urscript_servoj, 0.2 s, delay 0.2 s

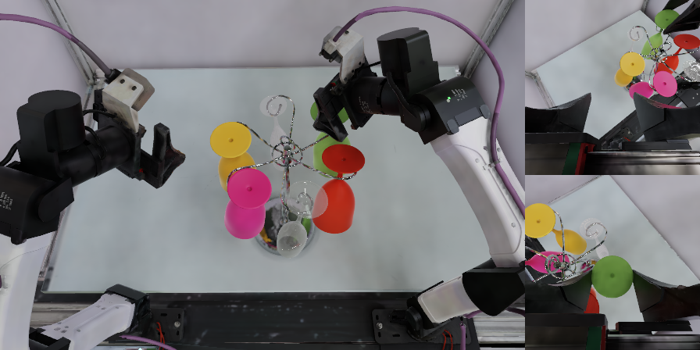R joints 27 85 104 -56 -19 -16, 313 -96 351, 54 64 -55, 78 -62 4, 74. L joints -18 58 94 -64 16 8, 210 193 395, 73 -52 -44, -58 -82 0, 84. Camera -178 5 941, 51 3 -86, 1 -100 -3
servoj([0.4737, 1.4751, 1.8186, -0.9819, -0.3267, -0.2877]) # right
rq_move(31) # right
servoj([-0.3140, 1.0147, 1.6399, -1.1121, 0.2717, 0.1345]) # left
rq_move(1) # left

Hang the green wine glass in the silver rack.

servoj([0.5104, 1.5642, 1.9698, -1.0735, -0.2769, -0.2119]) # right
rq_move(154) # right
rq_move(0) # left
